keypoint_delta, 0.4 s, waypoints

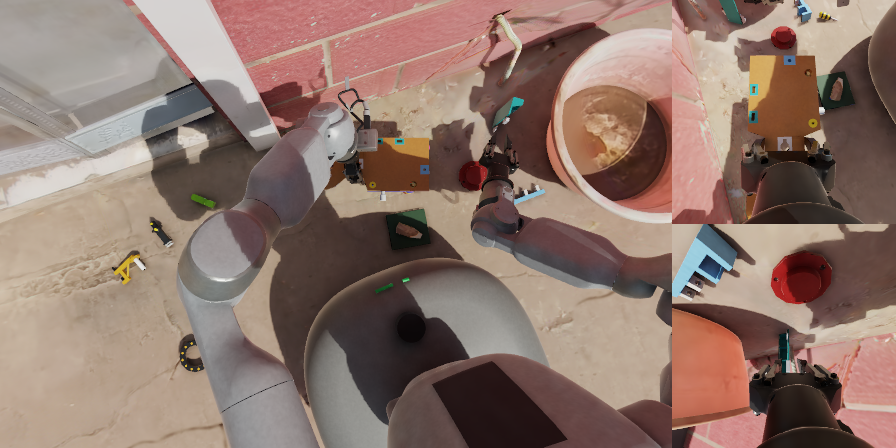R 429 1048 289, 27 50 82, -95 2 30, 28. L 62 1029 210, 26 97 -1, -1 0 -100, 72. Camera 1142, 0 100 5, 100 0 0

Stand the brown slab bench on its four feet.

R500500500496500501504500498 L500501501501499535501499464
